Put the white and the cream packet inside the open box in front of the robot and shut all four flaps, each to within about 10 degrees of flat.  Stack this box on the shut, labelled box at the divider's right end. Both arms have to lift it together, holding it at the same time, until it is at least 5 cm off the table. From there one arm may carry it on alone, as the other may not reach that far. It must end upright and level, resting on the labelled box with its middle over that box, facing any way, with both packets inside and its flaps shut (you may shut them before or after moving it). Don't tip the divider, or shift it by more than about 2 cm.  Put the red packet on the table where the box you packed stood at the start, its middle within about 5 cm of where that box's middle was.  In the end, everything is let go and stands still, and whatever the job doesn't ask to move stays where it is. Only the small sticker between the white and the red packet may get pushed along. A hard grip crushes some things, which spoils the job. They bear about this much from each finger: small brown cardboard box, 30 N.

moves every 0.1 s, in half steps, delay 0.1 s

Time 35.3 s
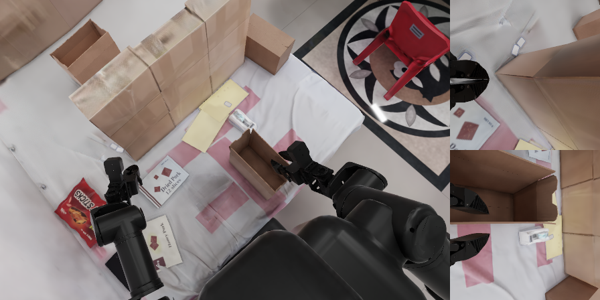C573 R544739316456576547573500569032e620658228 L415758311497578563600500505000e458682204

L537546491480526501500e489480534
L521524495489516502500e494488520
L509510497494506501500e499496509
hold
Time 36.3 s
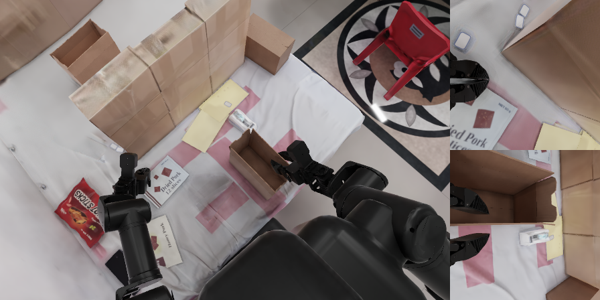C573 R543736316456577546573501569032e620658229 L422766310506585553599500489000e456679210

R483388522e511504529
R453410512497510505500
R423442499489524512500
R390470484483536522500
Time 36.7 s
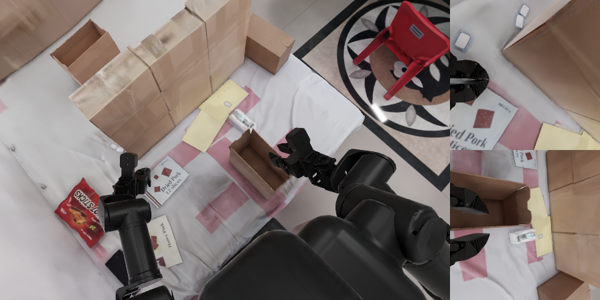C573 R538720317458578546577504564032e616663231 L422766310506585553599500489000e456679210

R373484477479540527500e395576509
R372498469474540528500
R380510467472542524500
R379522461472538524500e462526520
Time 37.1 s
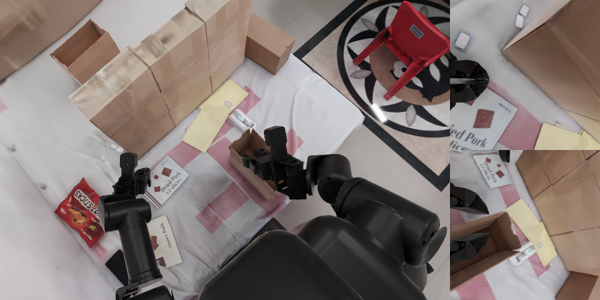C573 R515717313458578547589526536032e597678232 L422766310506585553599500489000e456679210

R381530458473534523500e464522521
R390544459475532519500
R393552462477532520500
R398566462478532519500e458522530
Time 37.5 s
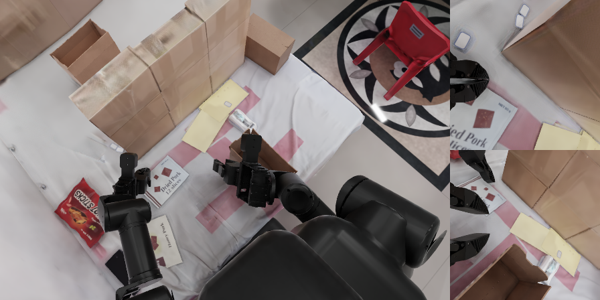C573 R492723307458579544589544505032e588683235 L422766310506585552599500489000e456679210

R404576464479530517500e456524540
R407584466480528515506
R409588467480528515506
R410588468480528515507e431520559
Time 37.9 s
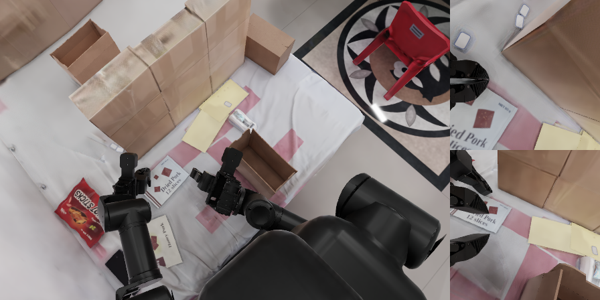C573 R473738301457580542581555477035e578687242 L422766310506585552599500489000e456679210

R412588469482528517500e422516573
R418582476485524514500
R424574477486522510500
R442552485490518508500e424494567
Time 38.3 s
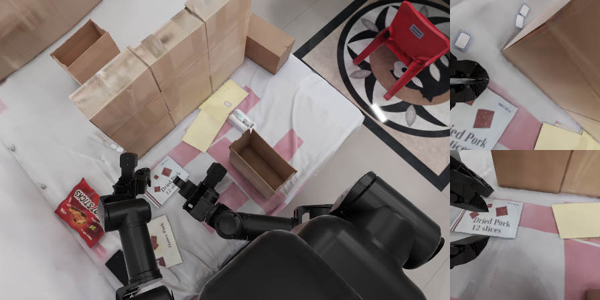C573 R457755295456581539566558453040e563689253 L422766310506585552599500489000e456679210

R458532494497510505500
R479514498
R493504500
hold
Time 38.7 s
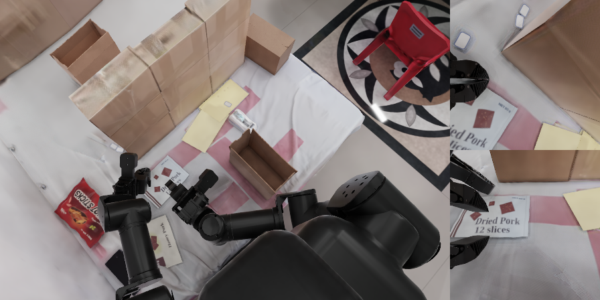C573 R450761293456581539561558447040e552688262 L422766310506585552599500489000e456679210

hold
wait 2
L497500486
L496500473
L497510476
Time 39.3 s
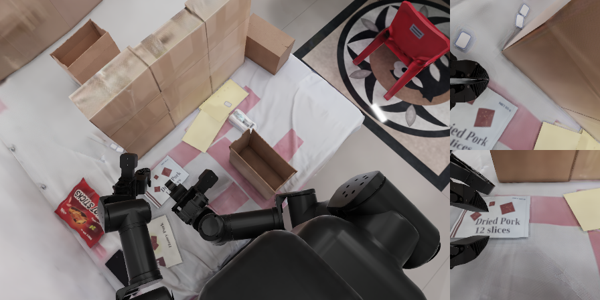C573 R449761293456581539561559447040e552688262 L423766308506585553599500489000e456679209

L498520489e481496489
L498520496e476492496
L491520489
L495522489
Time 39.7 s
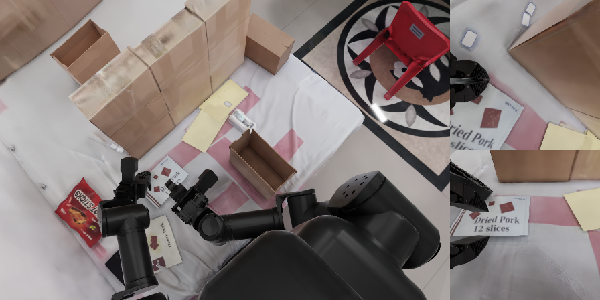C573 R449761293456581539561559447040e552688262 L423769307506585553599500489000e454679207

L496530485
L498526484
L501520481e492498494
L502518479e491500492
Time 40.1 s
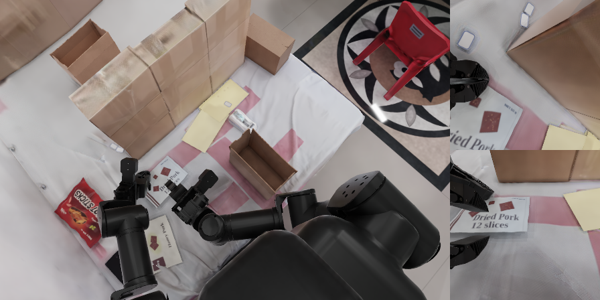C573 R449761293456581539561559447040e552688262 L422770308506583555599501488000e453678207

L502518479
L502518479
L502518479
L502518479
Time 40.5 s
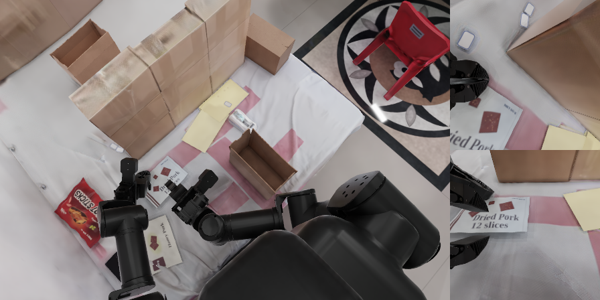C573 R449761293456581539561559447040e552688262 L422770308506584555599501488000e452678207

L502518479
R492514497 L502518479
R485528494 L502518479
R478528497502496501500 L502518479
R476522503 L502518479
R477512513 L502518479
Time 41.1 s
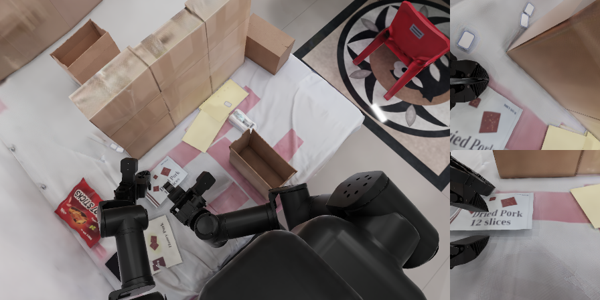C573 R446767292455581538561559446040e547687266 L422770308506584555599501488000e452678207

R473500523e461482539 L502518479
R474494524e464482536 L502518479
R476492525 L502518479
R488496518503500499460 L502518479
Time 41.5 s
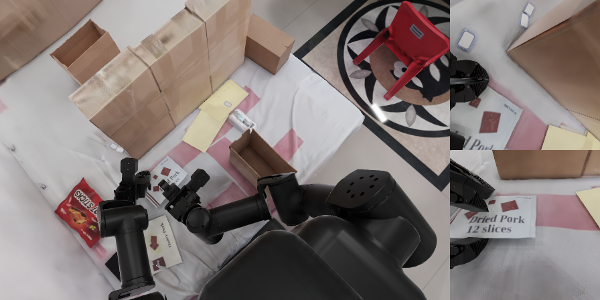C573 R442768294455581538561558447040e541684272 L422770308506584555599501488000e452678207

R492494509503500499460 L502518479
R495494504502500501469 L503520478
R499498504500500500478 L506520477
R499500504500500500479 L507520478
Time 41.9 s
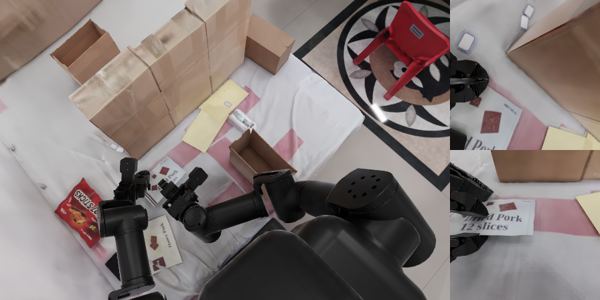C573 R441767296456581539561559447022e539683274 L421770308505583555599502489000e452678207

R501500503500500500479 L507520478
L507520478
L507520478
L507520478
L507520478
L507520478
L507520478
L507520478
R501500503 L507520478
R504478501 L507520478
R508456498 L507520478
R513444492498500499482 L506522477
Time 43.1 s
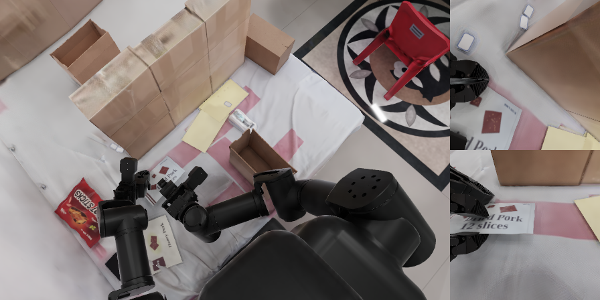C573 R440763297455580539561560448016e540683275 L421770308505583555599502489000e452678207

R516444487498498499488 L506522477
R520430482498498499493 L503518481
R520414477500498500495 L503518481
R523392477501492503500 L503518481
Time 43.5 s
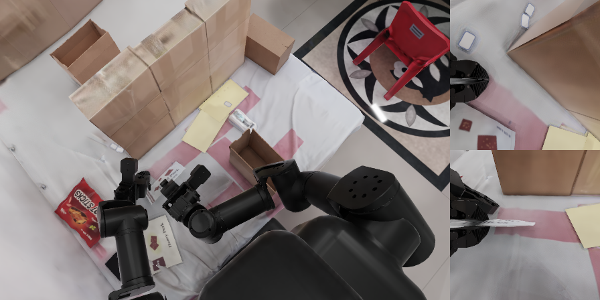C573 R445750294457581539562558447004e543682282 L421770307505584555599501488000e452678207

R535386477499488502500 L503518481
R551388493500472500500 L503518481
R558390503501456498497 L503518481
R571394519502450497497e613442608 L503518481
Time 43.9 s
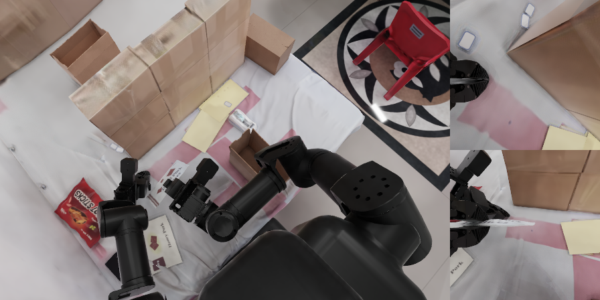C573 R453729292453582532569557456004e551675298 L421770307505584555599501488000e452678207

R570392518501446498497e629430592 L503518481
R580404525499448497497 L503518481
R583408527501448498497 L503518481
R590422532501450498497 L503518481
